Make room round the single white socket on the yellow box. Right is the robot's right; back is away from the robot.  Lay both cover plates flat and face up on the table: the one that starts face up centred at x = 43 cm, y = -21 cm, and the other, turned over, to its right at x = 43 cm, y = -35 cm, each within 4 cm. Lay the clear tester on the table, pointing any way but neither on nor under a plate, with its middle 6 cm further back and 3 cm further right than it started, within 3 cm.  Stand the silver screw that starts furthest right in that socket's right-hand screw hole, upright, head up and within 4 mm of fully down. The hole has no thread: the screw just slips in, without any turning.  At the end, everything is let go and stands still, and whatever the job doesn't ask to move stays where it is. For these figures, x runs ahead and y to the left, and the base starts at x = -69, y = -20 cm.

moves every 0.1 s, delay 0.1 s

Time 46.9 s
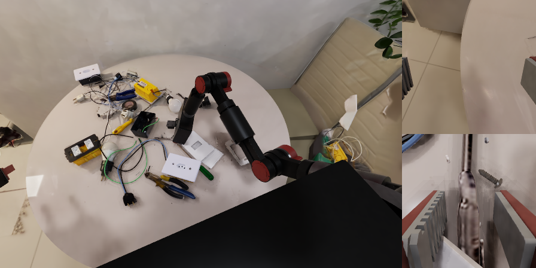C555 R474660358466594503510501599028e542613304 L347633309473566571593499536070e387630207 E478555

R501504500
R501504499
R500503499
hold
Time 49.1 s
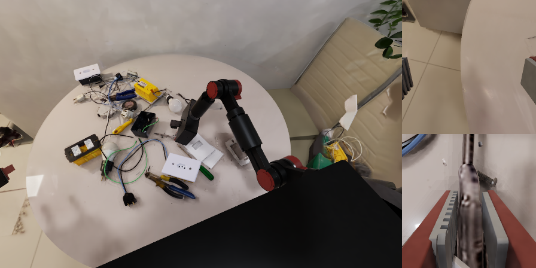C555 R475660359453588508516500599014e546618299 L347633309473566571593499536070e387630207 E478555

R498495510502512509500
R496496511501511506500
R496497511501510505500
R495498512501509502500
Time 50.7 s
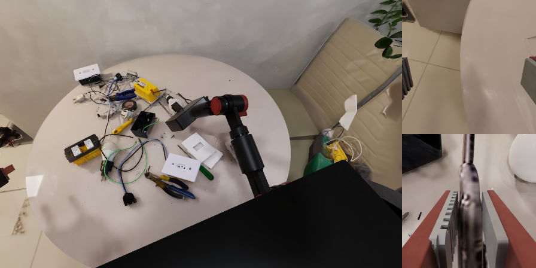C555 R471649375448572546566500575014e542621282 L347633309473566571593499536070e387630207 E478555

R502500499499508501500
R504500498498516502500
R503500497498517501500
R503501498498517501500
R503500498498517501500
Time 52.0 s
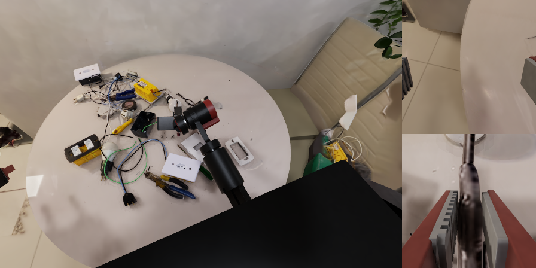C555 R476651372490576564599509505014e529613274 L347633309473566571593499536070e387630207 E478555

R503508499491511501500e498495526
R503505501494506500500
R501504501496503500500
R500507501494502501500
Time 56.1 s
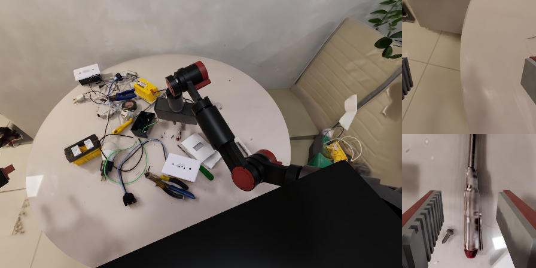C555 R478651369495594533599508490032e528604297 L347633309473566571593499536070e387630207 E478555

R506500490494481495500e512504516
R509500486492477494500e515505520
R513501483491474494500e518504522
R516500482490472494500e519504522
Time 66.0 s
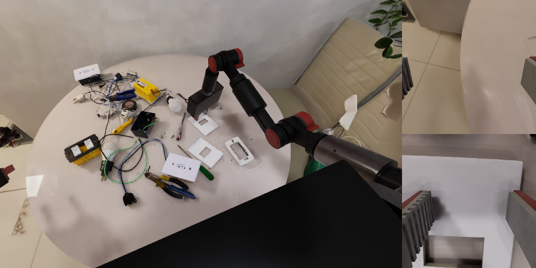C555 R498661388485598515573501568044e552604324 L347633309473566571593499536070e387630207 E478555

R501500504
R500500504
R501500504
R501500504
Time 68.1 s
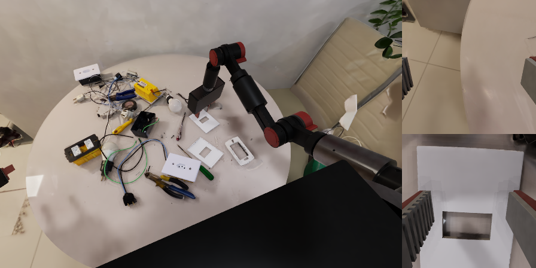C555 R499653385486598515573500568044e551604323 L347633309473566571593499536070e387630207 E478555

R497486482
R499496496
hold
hold
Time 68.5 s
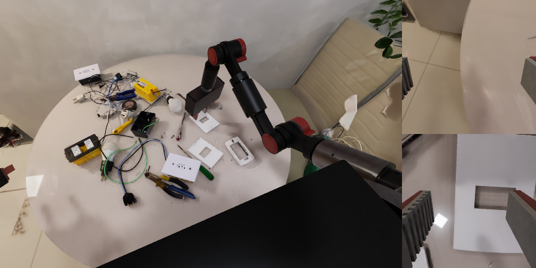C555 R498650380485598515573500569044e550608319 L347633309473566571593499536070e387630207 E478555

hold
R496503484499498499500e500506494
R489508447497494497500e499518480
R486511419496490496500e500526469
R489509430497491497500e501521474
R496504470498496499500e500508488
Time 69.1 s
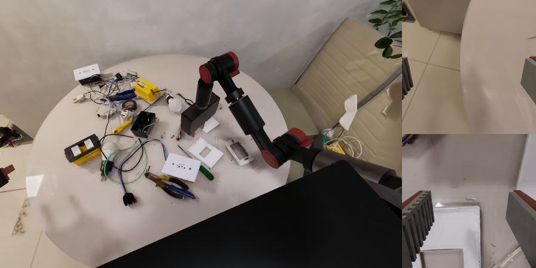C555 R494653357489599510566500575044e550613313 L347633309473566571593499536070e387630207 E478555

R500501495
hold
hold
hold
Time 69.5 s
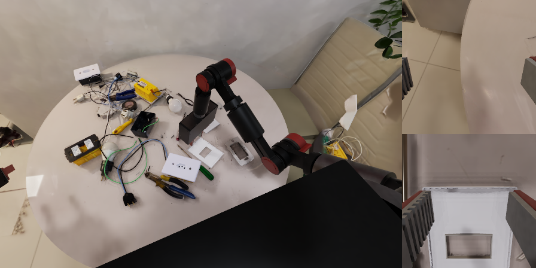C555 R493654352489599508564501577044e550615310 L347633309473566571593499536070e387630207 E478555

R497504503501500501500
R493508506502500502500
R494506505
R495506504501500501500
R493508506502500502500
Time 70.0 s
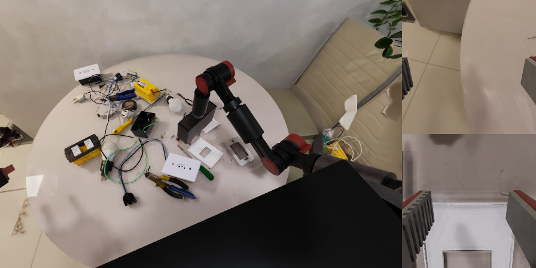C555 R491656354487599510565501576044e550615310 L347633309473566571593499536070e387630207 E478555

R495506505
R496507504501500502500
R495510504
R498511501
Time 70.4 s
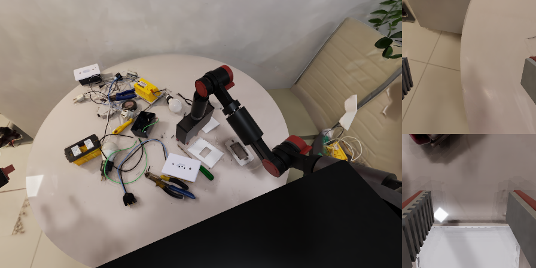C555 R489660357484598513565501576044e551616308 L347633309473566571593499536070e387630207 E478555

R500509499
R506506497501502500500
R512502495501504500500
R509501496
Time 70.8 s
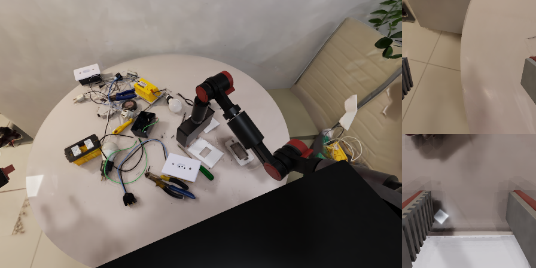C555 R491663355484598514566500575044e552618307 L347633309473566571593499536070e387630207 E478555

R508500497500503500500
R511500496500504500500
R509500496500503500500
R509500496500504500500
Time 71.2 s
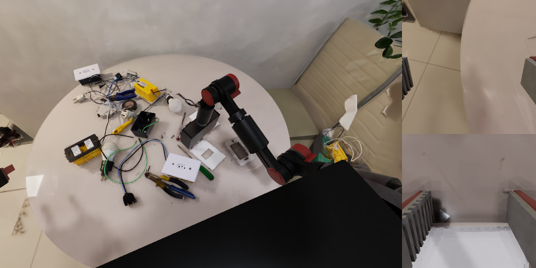C555 R494663354485598515570500572044e555621304 L347633309473566571593499536070e387630207 E478555

R512500496500506500500
R510500497500504500500
R509500496500504500500
R511500494500506500500
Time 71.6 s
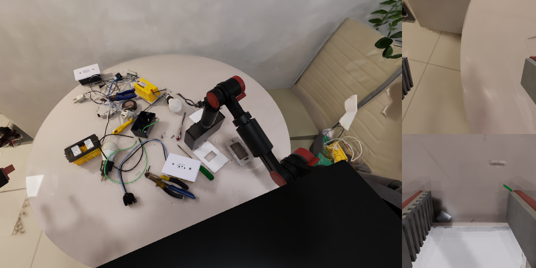C555 R499663352486598516575500567044e557623302 L347633309473566571593499536070e387630207 E478555

R509500496499504500500
R509501495499503500500
R510500493500504500500
R507500494500503500500
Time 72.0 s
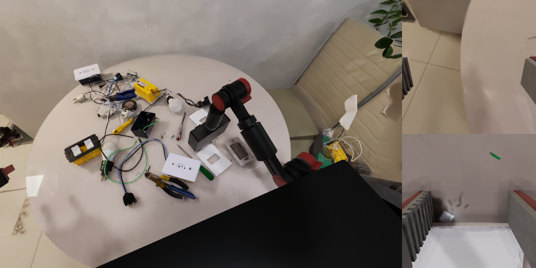C555 R502663350487598516578500562044e559624300 L347633309473566571593499536070e387630207 E478555

R508500494500503500500
R510500492500503500500
R507500493
R507500492500502500500
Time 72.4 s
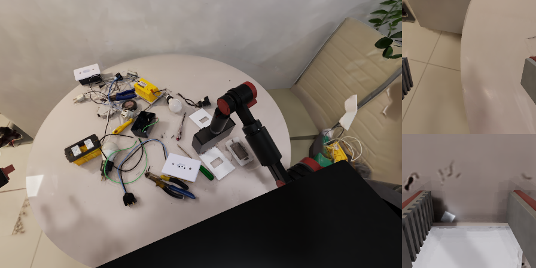C555 R506663347487598516581500559044e561626297 L347633309473566571593499536070e387630207 E478555

R508500491
R506500493
R506500492
R508500490500501500500
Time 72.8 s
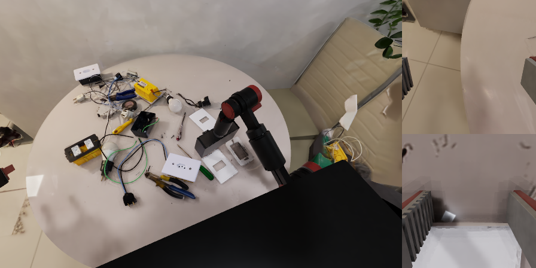C555 R509663344488598517582500558044e563628294 L347633309473566571593499536070e387630207 E478555

R506500493
R505500492
R507500489
R506500492
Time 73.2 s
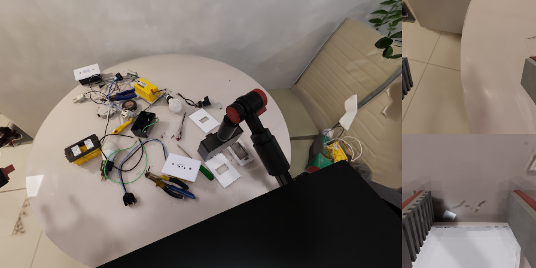C555 R512663340488598517582500557044e565629292 L347633309473566571593499536070e387630207 E478555

R506500492
R507500490
R505500492
R505500492
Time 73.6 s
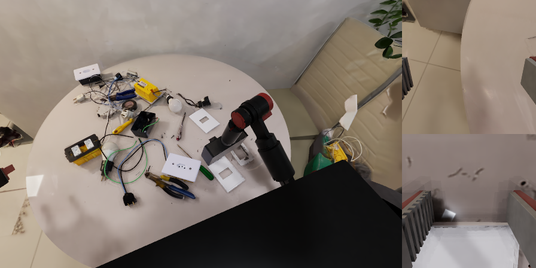C555 R514663337488598517582500557044e568631289 L347633309473566571593499536070e387630207 E478555

R507500490
R506500492
R506500492
R507500490
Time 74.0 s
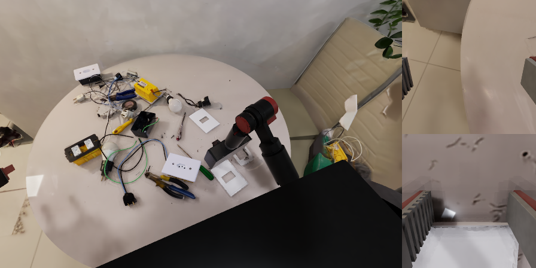C555 R517663333488598517582500557044e570632286 L347633309473566571593499536070e387630207 E478555

R505500492
R505500492500498500500
R507500489
R505500492
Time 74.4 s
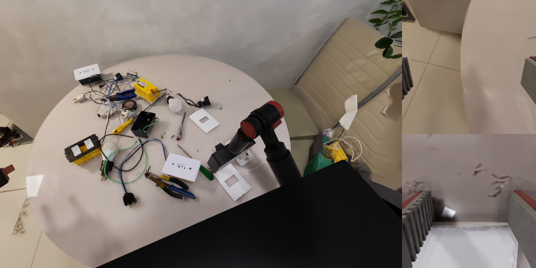C555 R519663329488598517582500558044e572632284 L347633309473566571593499536070e387630207 E478555

R505500491500498500500
R506500489500497500500
R505501492
R506500492500499500500
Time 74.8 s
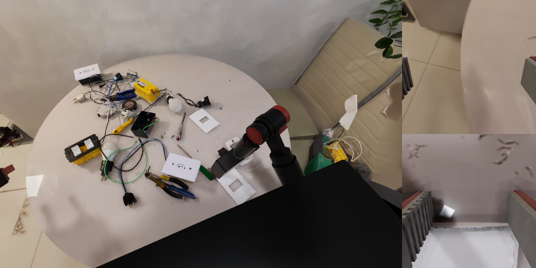C555 R522663325487598517580500560044e575633281 L347633309473566571593499536070e387630207 E478555

R507499490500498500500
R506500492
R506500492
R508500490500499500500
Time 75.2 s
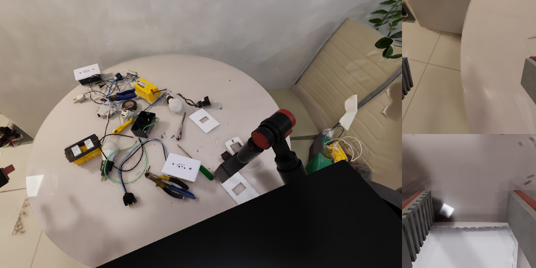C555 R524663322487598517579500561044e578634279 L347633309473566571593499536070e387630207 E478555

R506500492
R506500492
R508500491500499500500
R506500493
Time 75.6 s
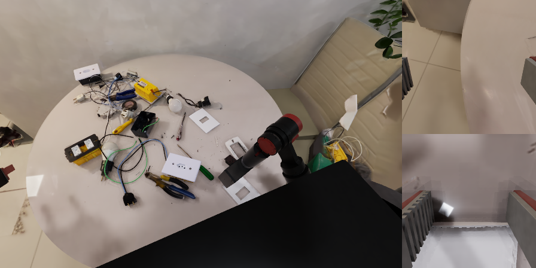C555 R527663318487598517578500562044e581634276 L347633309473566571593499536070e387630207 E478555

R506500493
R509500490500499500500
R507500493
R506500493
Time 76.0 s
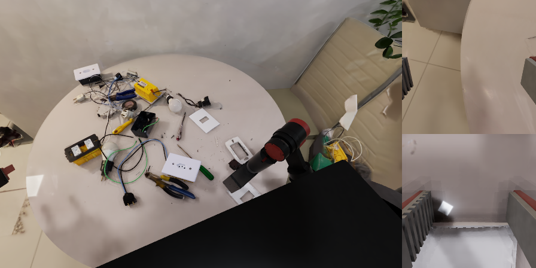C555 R530663314487598516577500563044e584635272 L347633309473566571593499536070e387630207 E478555

R507500492
R506500493
R506500493
R506500493500499500500
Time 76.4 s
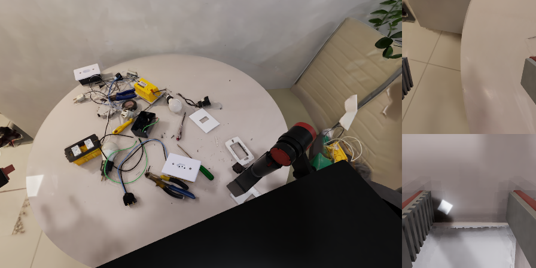C555 R533663311487598516577500564044e587635270 L347633309473566571593499536070e387630207 E478555

R506500494
R505500495
R504500495
R504500495
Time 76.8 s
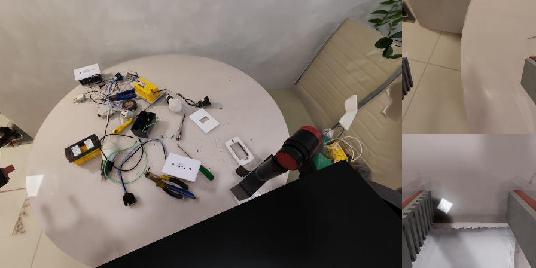C555 R535663309487598516577500564044e590634268 L347633309473566571593499536070e387630207 E478555

R504500496
R504500496
R503500497
R503500497
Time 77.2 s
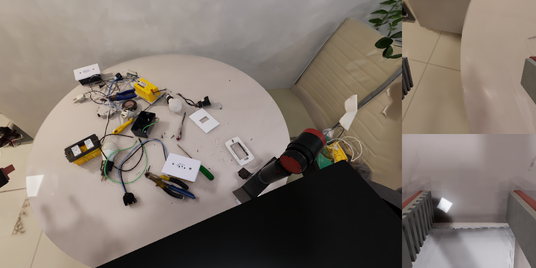C555 R537663307487598516576500564044e591634266 L347633309473566571593499536070e387630207 E478555

R502500497
R502500497
R503500497
R503500497
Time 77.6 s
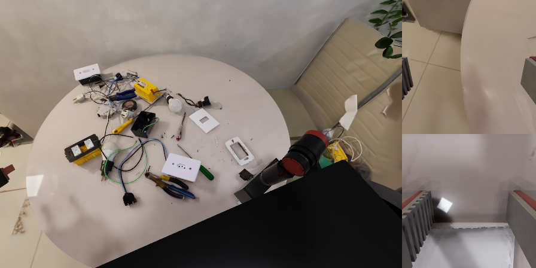C555 R538663306487598516577500564044e593634265 L347633309473566571593499536070e387630207 E478555

R503499497
R503499497500499500500
R503500497
R503500497
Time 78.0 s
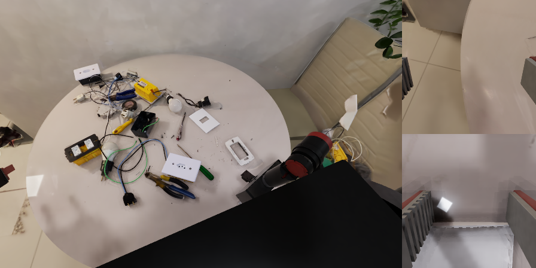C555 R539663305487598516576500565044e594634264 L347633309473566571593499536070e387630207 E478555

R502500497
hold
hold
hold
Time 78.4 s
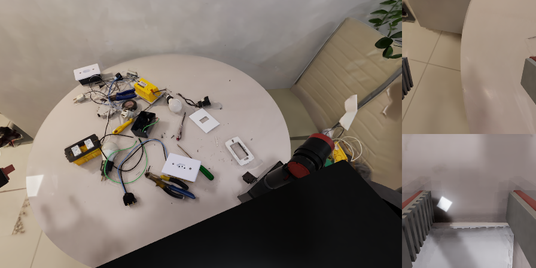C555 R540663304487598516576500565044e595634263 L347633309473566571593499536070e387630207 E478555

hold
R502486497499503504490
R504471494499505508490
R506480491500507511495
R507493491500509514500
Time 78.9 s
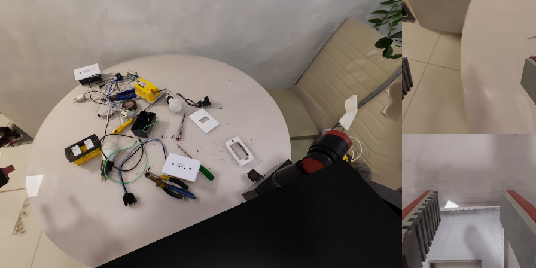C555 R541656302479596517579507561036e596633261 L347633309473566571593499536070e387630207 E478555

R505498491499505509500
R506499489499505508500
R507497490500508512500
R507499491499505508500
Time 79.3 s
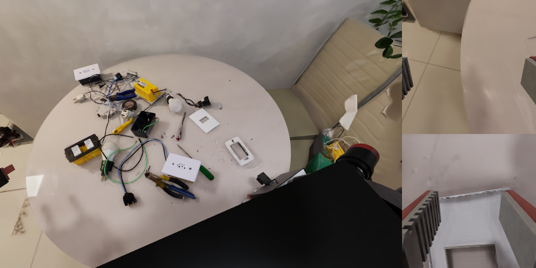C555 R543654299465592520583521552036e609626245 L347633309473566571593499536070e387630207 E478555

R506500491499505509500
R507498490499508512500
R507499490498506508500
R507499490499506509500
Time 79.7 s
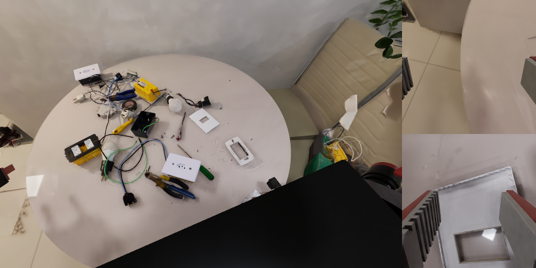C555 R545653295453586523583534544036e624609227 L347633309473566571593499536070e387630207 E478555

R507498490500508513500
R507501489498505508500
R507500490498505508500
R507497490499508512500
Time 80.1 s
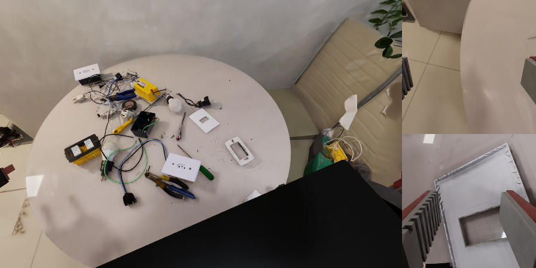C555 R548653292443578527581546537036e634589217 L347633309473566571593499536070e387630207 E478555

R507499491498506508500
R506499491499506509500
R507497490500508513500
R507499492498506508500
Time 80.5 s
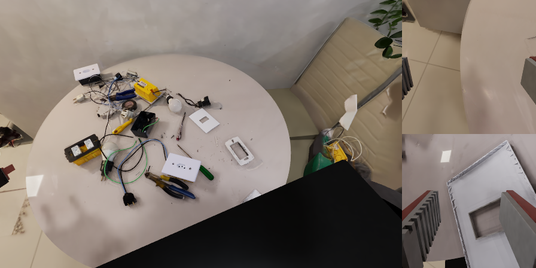C555 R550651288433566535574561528036e643572217 L347633309473566571593499536070e387630207 E478555

R503498494498504506500e507488505
R503498494500504507500
R508500492497509510500
R506499494497508509500
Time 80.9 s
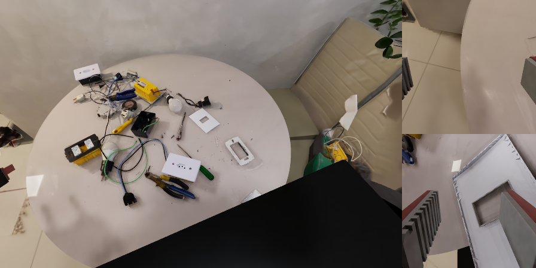C555 R552651285429559538569568524036e644565216 L347633309473566571593499537070e387630207 E478555

R506498494498508511500
R507498491499509514500
R505498495499506508500
R505500495500506508500
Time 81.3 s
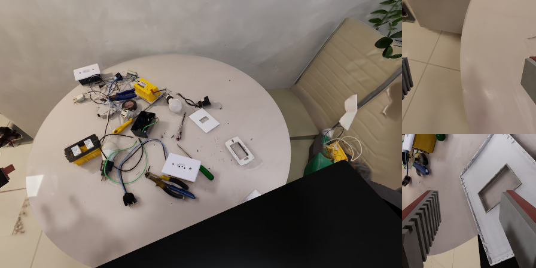C555 R555651282425549545560578515036e629564203 L347633309473566571593499536070e387630207 E478555

R506500492500509514500e473509485
R508502492499510515500
R506501494500510515500
R506504494499510516500
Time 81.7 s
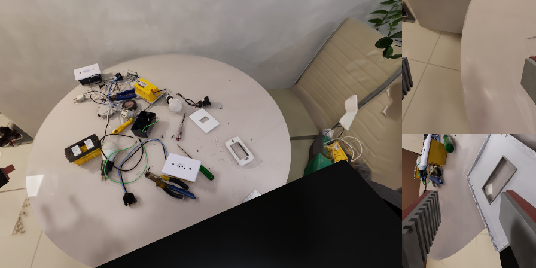C555 R558651279423533554544589508036e620569199 L347633309473566571593499536070e387630207 E478555

R505505495499509516500
R504506496500509515500e475525497
R504508496499509513500e472525497
R502505499500506509500
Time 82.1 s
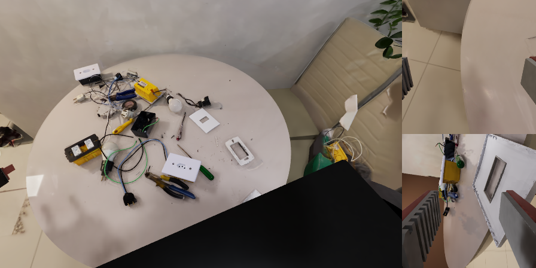C555 R559654276425517564524597502036e613578198 L347633309473566571593499536070e387630207 E478555

R501504499500505508500
R502505498500506510500
R503506497499506509500e478518502
R502504499499504505500e479511499
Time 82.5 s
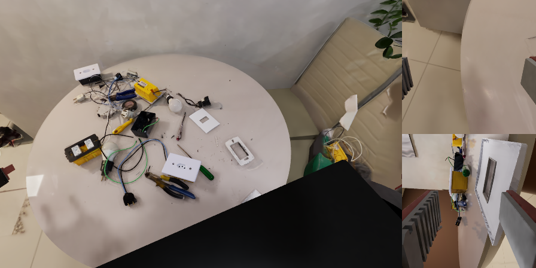C555 R560656276429509570512599500036e608584199 L347633309473566571593499536070e387630207 E478555

R500503500500502502500
R500504500501501502500
R500505499500501502500
R500505500500501502500e489508502
